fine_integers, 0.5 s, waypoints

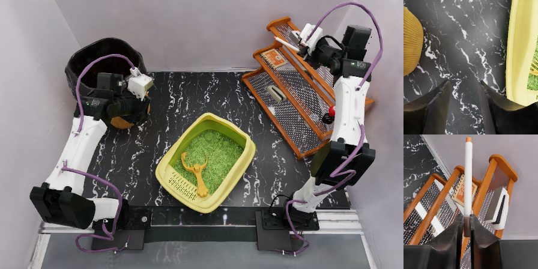R 475 -319 380, 77 56 -31, 61 -50 62, 9. L 308 220 251, 58 -38 -72, -56 -83 -1, 36. Camera -185 3 956, 50 1 -86, 1 -100 -1
47482,-31932,37998,19655,15542,18255,889,30813,22002,25059,26099,-8054,10604,3566

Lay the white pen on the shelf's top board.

45226,-40655,34655,26790,8948,15637,0,31279,21717,25484,25849,-7804,11031,3510
